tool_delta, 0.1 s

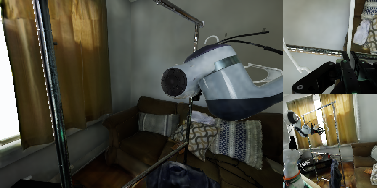R 279 70 543, 60 13 79, 7 97 -21, 6. Camera 1054, 0 21 98, 100 -2 0

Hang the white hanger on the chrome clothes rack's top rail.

R451431474513499517494
